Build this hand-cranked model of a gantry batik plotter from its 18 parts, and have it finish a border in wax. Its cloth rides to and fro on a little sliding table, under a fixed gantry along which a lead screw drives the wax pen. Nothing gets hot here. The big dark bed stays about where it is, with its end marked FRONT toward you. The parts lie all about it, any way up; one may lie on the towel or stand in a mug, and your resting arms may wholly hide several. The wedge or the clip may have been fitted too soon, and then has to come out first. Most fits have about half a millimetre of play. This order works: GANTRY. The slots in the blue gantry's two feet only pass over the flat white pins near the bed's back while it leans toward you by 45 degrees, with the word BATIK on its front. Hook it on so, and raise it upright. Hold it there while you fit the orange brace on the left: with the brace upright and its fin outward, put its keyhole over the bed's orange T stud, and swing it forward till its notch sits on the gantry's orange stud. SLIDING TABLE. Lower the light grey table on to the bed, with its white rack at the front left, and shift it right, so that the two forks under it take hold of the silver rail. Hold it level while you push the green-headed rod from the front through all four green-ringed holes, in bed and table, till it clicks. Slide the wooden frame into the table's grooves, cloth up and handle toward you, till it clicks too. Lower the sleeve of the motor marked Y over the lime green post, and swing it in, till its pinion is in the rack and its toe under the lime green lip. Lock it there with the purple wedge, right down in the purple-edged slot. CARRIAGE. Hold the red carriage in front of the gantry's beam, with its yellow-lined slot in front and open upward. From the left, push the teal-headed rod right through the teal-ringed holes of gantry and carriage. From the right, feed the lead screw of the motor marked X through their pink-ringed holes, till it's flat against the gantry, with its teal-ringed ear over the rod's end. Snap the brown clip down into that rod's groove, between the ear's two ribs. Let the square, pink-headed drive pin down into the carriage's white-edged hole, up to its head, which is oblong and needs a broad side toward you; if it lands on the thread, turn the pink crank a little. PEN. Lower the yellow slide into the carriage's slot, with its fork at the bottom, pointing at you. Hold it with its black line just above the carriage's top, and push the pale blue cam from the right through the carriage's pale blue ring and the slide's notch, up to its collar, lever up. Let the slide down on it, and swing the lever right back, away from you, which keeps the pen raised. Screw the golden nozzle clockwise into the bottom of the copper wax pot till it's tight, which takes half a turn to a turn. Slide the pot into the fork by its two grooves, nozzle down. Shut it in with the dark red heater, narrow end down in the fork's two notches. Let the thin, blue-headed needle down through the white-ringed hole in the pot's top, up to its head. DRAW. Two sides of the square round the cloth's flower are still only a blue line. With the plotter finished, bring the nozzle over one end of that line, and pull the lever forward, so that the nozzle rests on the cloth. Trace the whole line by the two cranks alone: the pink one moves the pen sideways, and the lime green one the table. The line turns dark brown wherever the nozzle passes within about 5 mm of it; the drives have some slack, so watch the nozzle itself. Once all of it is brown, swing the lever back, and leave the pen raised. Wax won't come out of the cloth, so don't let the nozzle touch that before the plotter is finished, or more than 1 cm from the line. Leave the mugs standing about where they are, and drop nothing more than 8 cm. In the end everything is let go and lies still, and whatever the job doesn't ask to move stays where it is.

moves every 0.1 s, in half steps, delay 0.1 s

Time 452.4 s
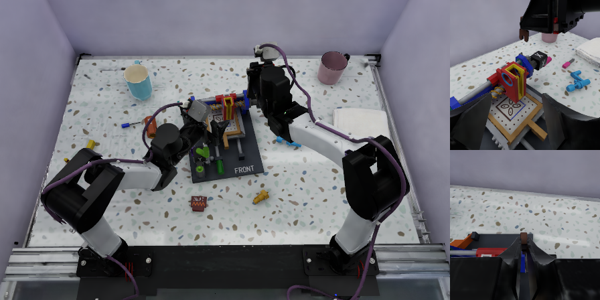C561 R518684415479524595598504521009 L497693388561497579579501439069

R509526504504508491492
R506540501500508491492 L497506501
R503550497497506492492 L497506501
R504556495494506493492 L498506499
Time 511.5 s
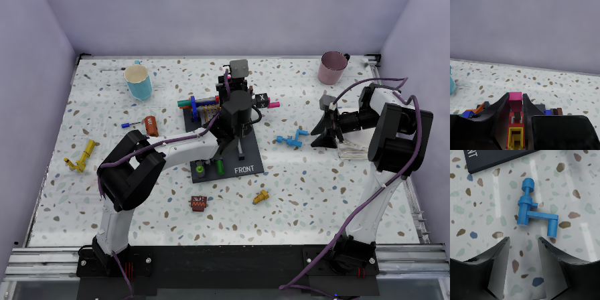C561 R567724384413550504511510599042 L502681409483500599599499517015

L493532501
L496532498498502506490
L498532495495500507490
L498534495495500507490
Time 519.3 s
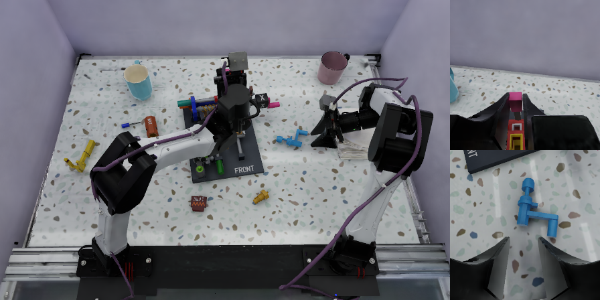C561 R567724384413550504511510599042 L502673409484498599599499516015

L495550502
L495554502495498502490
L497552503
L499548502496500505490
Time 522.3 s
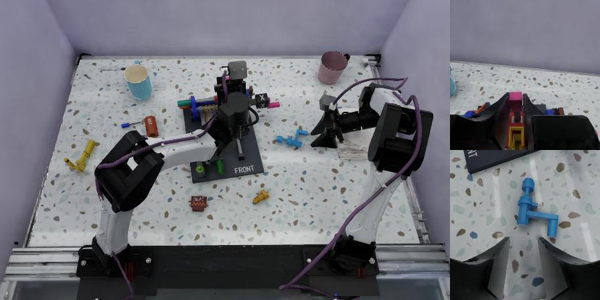C561 R567724384413550504511510599042 L502681408484499599599500516015

L497538503495498502490
L498530499
L498530499496500505490
L497530501496500505490
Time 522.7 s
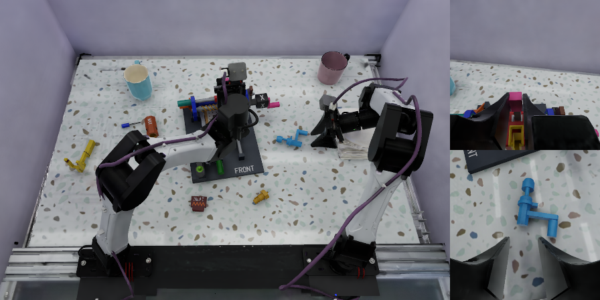C561 R567724384413550504511510599042 L501682408484499599599500516015

L497530501496500505490
L497530501494500504490
L497532501494500504490
L497530501494500504490
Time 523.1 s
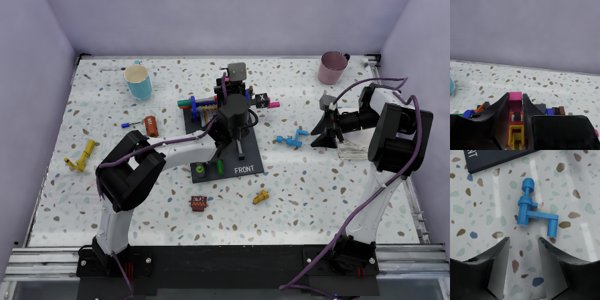C561 R567724384413550504511510599042 L501682408484499599599499516015

L499530502494500504490
L500530500494500504490
L500530500493500506490
L500528500493500506490
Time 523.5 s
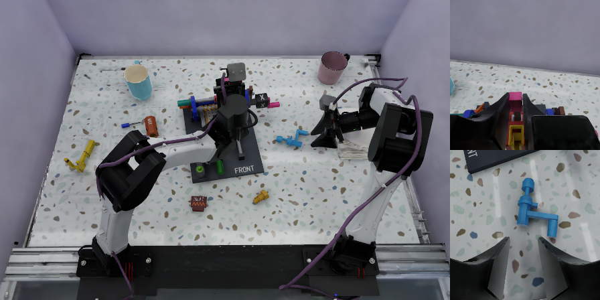C561 R567724384413550504511510599042 L501682409484498599599498516015

L500528500493500506490
L500528500493500506490
L500526500495500507490
L501504498
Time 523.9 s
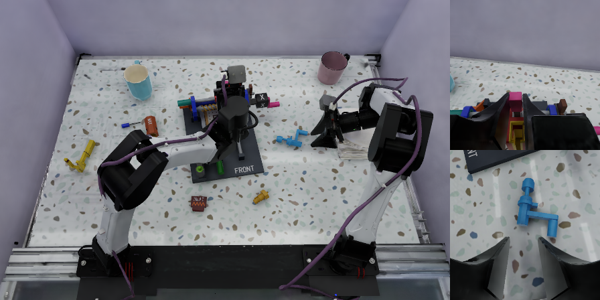C561 R567724384413550504511510599042 L501690409484503599599503516016

L498466499506498496490
L498464499506500496490
L498464499506498496490
L498466499506498496490
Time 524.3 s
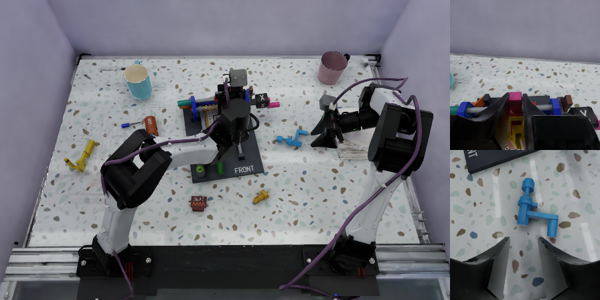C561 R567724384413550504511510599042 L501690409484503599599504516015

L501472498507498494490
L503478499507500494490
L503486497507500494490
L503492497507500494490
L504498495505500493490
L503504497505498493490
L503506497505498493490
L503512497504498495490
L503518497504498495490
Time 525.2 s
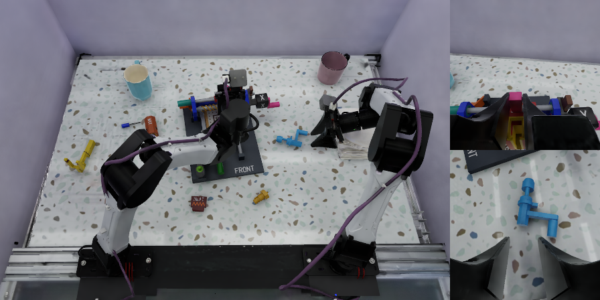C561 R567724384413550504511510599042 L501690409484502599599503516015

L503522497
L503522499
L499520502502500501490
L499518502
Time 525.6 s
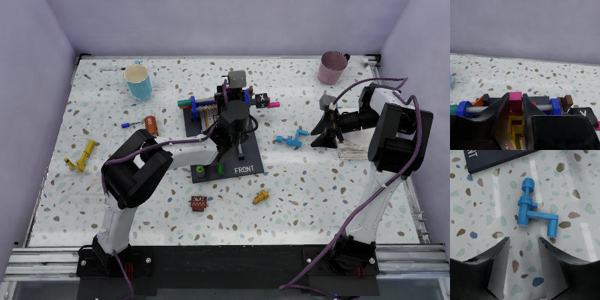C561 R567724384413550504511510599042 L501691408484502599599502516015

L501516503
L504516500
L504516500
L503514499
L502514501
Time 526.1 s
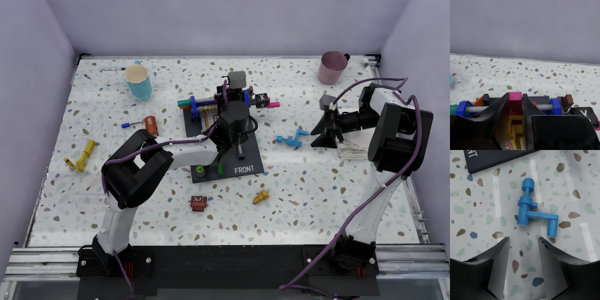C561 R567724384413550504511510599042 L501691408484501599599502516015

L502514501
L502512501
L502510501
L500510500
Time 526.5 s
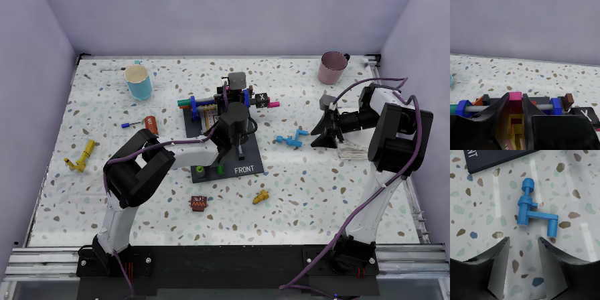C561 R567724384413550504511510599042 L501691409483500599599502517015

L500510500
L501510498
L503510499
L503510499
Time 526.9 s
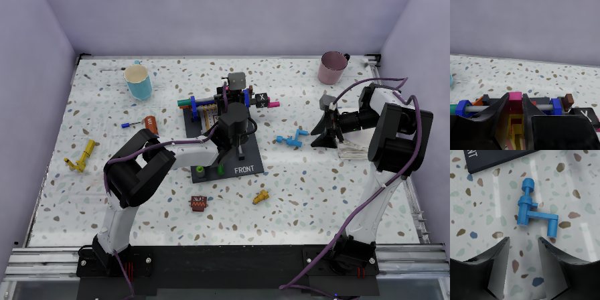C561 R567724384413550504511510599042 L501691409483500599599501517015

L500510500
L500510500
L500510500
L500510500
L505500504496500498490
L508492508
L509490508496498498490
L512490507
L515490505
L519490502
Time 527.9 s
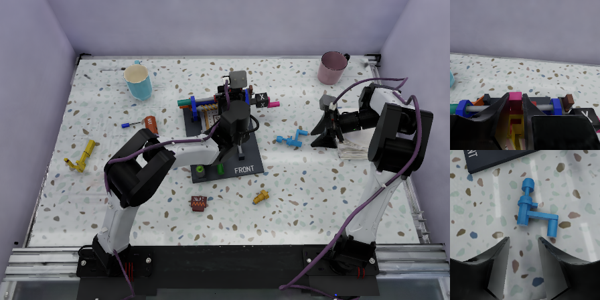C561 R567724384413550504511510599042 L501691409482502598598503518015

L514496502
L511502500
L509506500499504497490
L509508500
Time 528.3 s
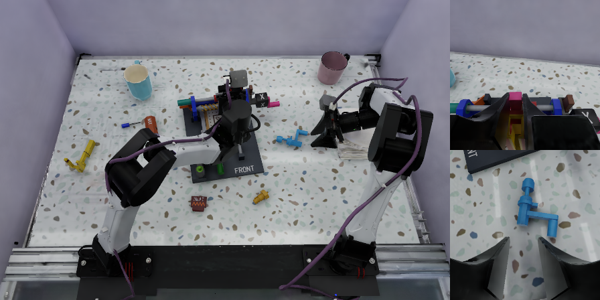C561 R567724384413550504511510599042 L501691409481502598598503519015

L509508500
L509506500
L509508500
L509508500
L509506500
L509506500
L509506500
L507506499
L507506499
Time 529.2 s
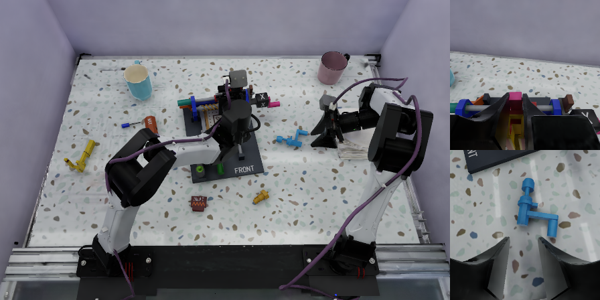C561 R567724384413550504511510599042 L501691409481502598598502519015

L506506501
L506506501
L507506499
L507506499
L507506499500504500525
L507506499500504500525
L506506501500504500524
L494492499
L490494498
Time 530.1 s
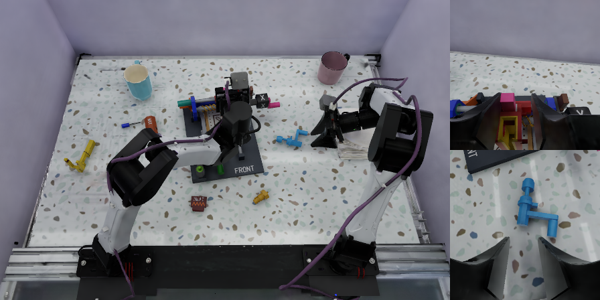C561 R567724384413550504511510599042 L503693409485502599599500515040

L490494498
L490494498
L486496498498494506500
L482498496498492506500
L479476473497488507500
L478452451497486507500
L486444433495490507500
L494438423497494503500
L479440443493498495500
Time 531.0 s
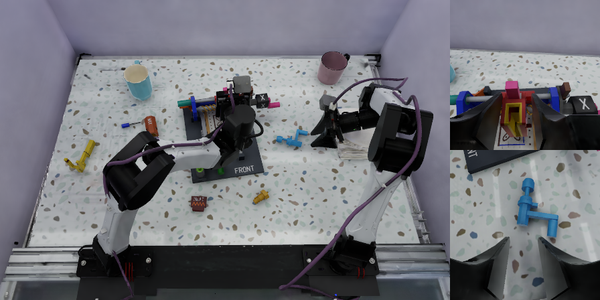C561 R567724384413550504511510599042 L504694402484507598598510515040

L454438465492498488500
L427446481485500485500
L416458487479502484500
L402474490472502488500
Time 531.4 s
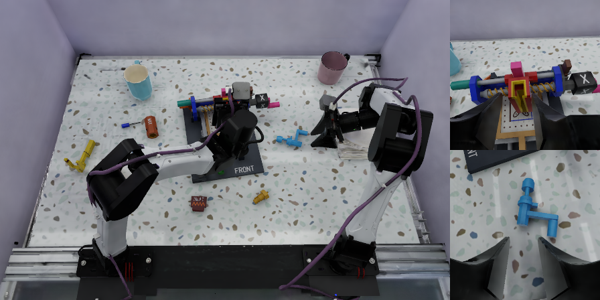C561 R567724384413550504511510599042 L498694396488519598599512510040

L396484489467502490500
L409486489474500495500
L413486490475502493500
L425484487476506490500
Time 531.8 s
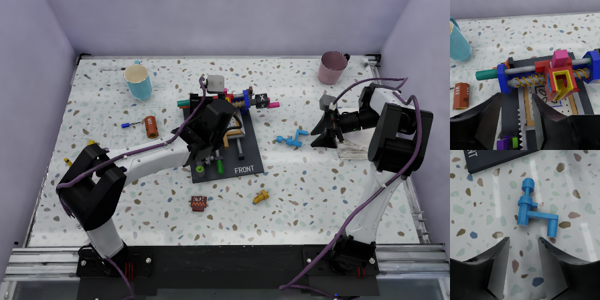C561 R567724384413550504511510599042 L482699394488540591599514507041

L429480489476506490500
L423474492479506489500
L422472494478508490500
L426472494480510491500
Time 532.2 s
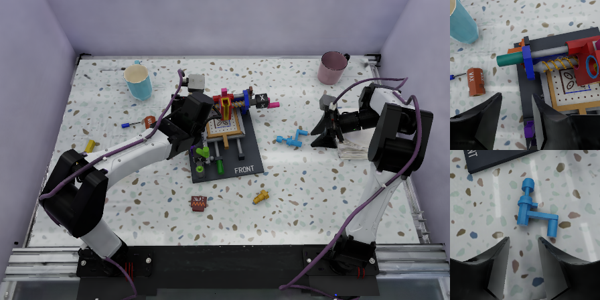C561 R567724384413550504511510599042 L470703391490555583599514503041

L424464500482512492500
L424456504482516492500
L436448511488516493500
L437448514490516493500
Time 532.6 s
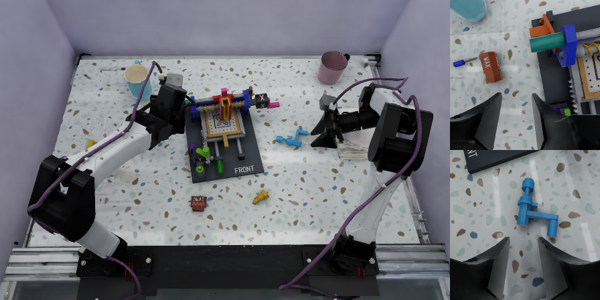C561 R567724384413550504511510599042 L454708388492573568599512499041

L441448516492516494500
L438456517492516494500
L429462517488516497500
L428470519486516498500
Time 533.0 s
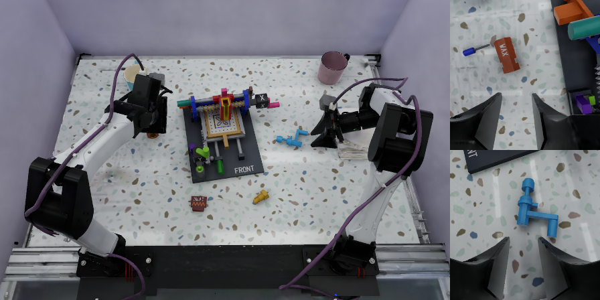C561 R567724384413550504511510599042 L444709386496581558599509495041

L428480521484518502500
L422484518481518503500
L419486515481518503500
L417482516483518504500
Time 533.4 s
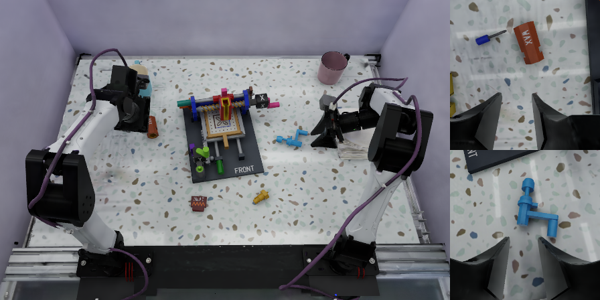C561 R567724384413550504511510599042 L432713385498591541599507491041

L413482514483518504500
L411484514483518504500
L413484514483518504500
L411484514481518503500
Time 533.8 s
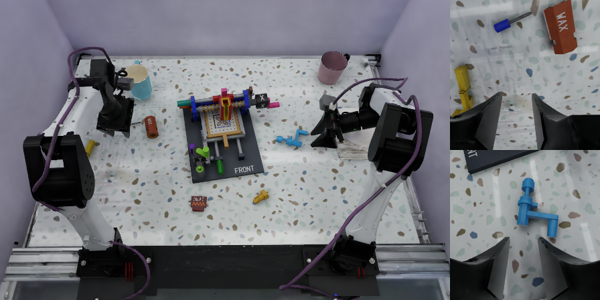C561 R567724384413550504511510599042 L419716383499597525599504487041

L409486513481518505500
L412486512481518503500
L409488519487516505500
L413488525492514508500
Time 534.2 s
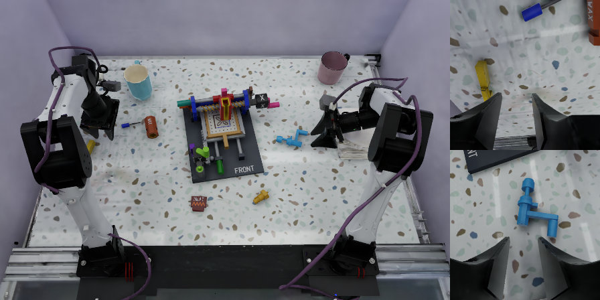C561 R567724384413550504511510599042 L406719383501600508599500483041

L418486534499512508500
L426484535502510510500
L443478530506510511500
L458484521507508509500
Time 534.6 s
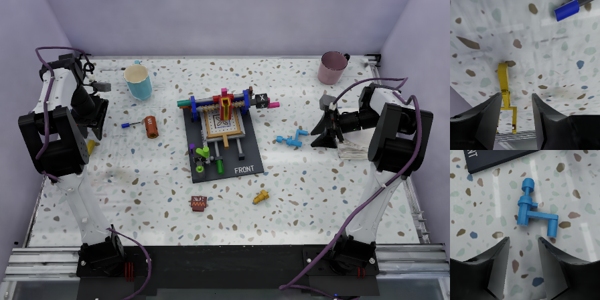C561 R567724384413550504511510599042 L397722385501600501598499482041

L468490512507508509500
L470494513508506508500
L470498513508506508500
L471502511508506508500
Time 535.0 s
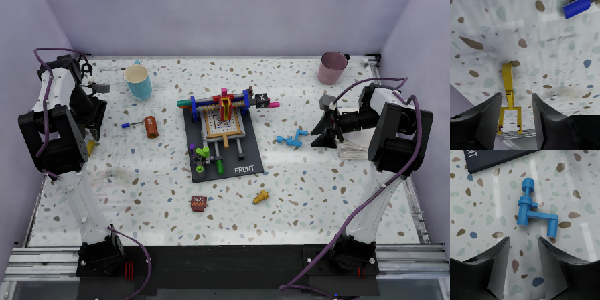C561 R567724384413550504511510599042 L397723384502600499598498481041

L473504512508506508500
L472502514508506508500
L471502516509504508500
L470498518511504509500
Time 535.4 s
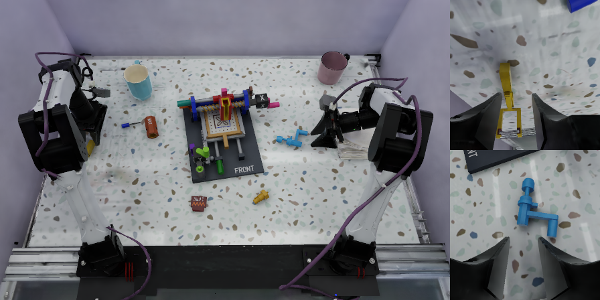C561 R567724384413550504511510599042 L397726382503600496598496481041

L472494520511504509500
L472488525514504508500
L473486527514506508500
L473484527516506509500
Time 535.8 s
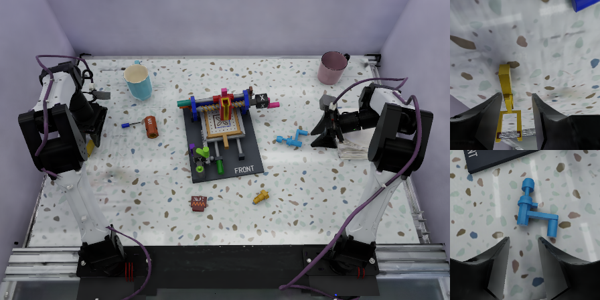C561 R567724384413550504511510599042 L396727382503600495598496481041

L473484527515506511500
L476484525514504508500
L482482521512502507500
L489482515509502504500
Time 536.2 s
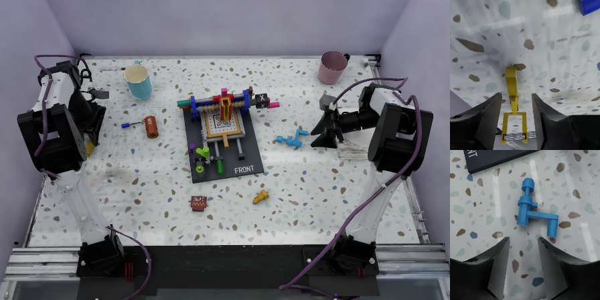C561 R567724384413550504511510599042 L394728383501600498598499479041

L495482511507500503500
L498482510506500502500
L499484506
L501486503
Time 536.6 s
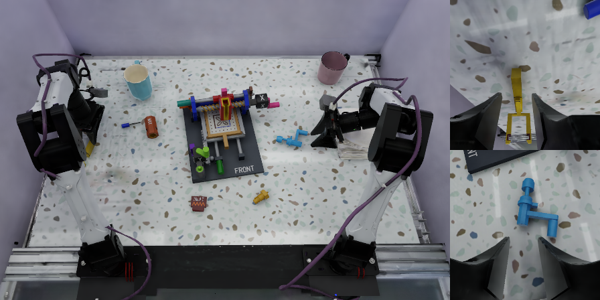C561 R567724384413550504511510599042 L393726385499600500598501478041

L503490499
L503494497
L503498497
L503502497
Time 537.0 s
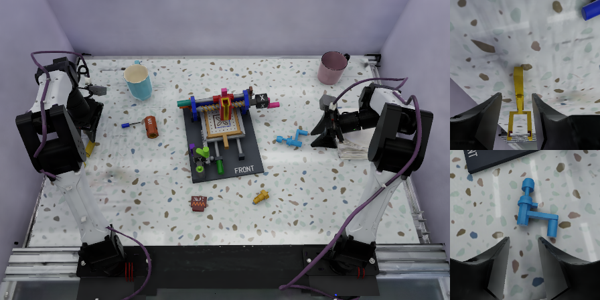C561 R567724384413550504511510599042 L393725385499600502598502478041

L503504497
L503504499
L503504497
L503502499
L501504498
L501504498
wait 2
R496498509504508500500 L500514500504500500500
R494498519509516500500 L497526501509500500500
R489500521511522500500 L500544485504500500500
R485496524513524501500 L499552478503500499500
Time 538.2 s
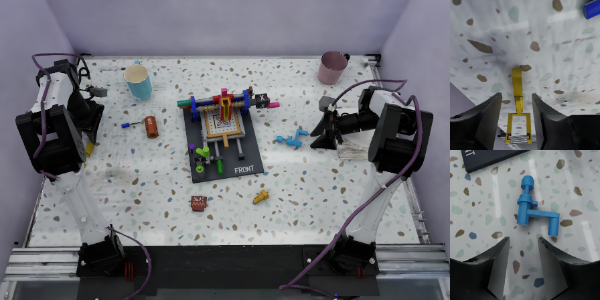C561 R566726383414551508515511598042 L393728383499600501598501478041

R480496526514522502500 L497538486
R474500524512522503500 L494520498
R470510518509514504500 L494504508508500501500
R469514515507510505500 L494498508506502501500
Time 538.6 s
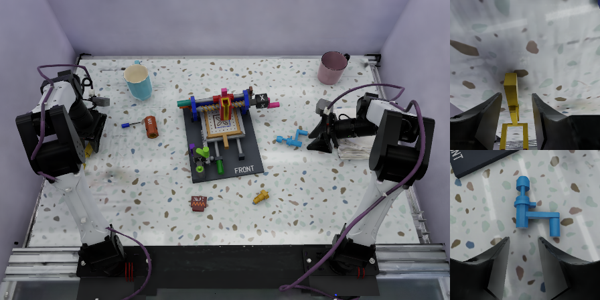C561 R564728383416552517525509596042 L393733381499600501598501479041

R473512517506504507500 L496498505
R476510511504502506500
R479508508504502506500
R479510504501500507500
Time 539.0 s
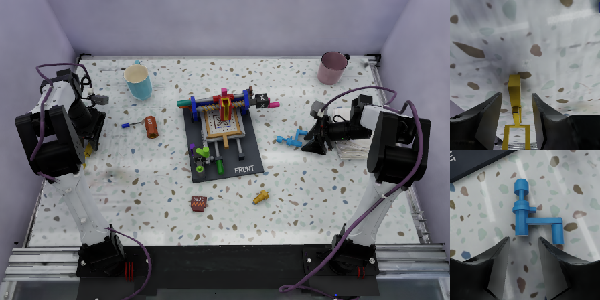C561 R561730384417552518527509596042 L393733382499600502598502479041

R482508501499500506500
R485502504501500507500 L502506496
R488502503501500507500 L502512494496500498500
R488502503501500507500 L501516494
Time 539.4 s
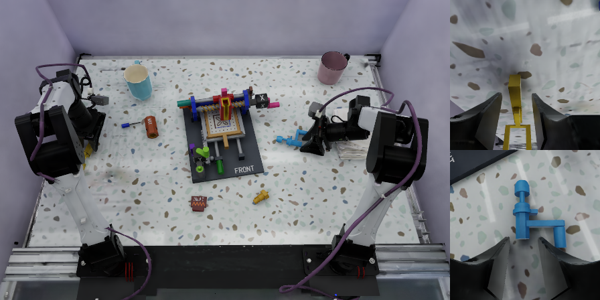C561 R560731384417552518527509596042 L393733381499600502598501478041

R488504502501500507500 L499512497
R488504502501500507500 L499512497
R491504500 L501512498
R493502501 L502510496
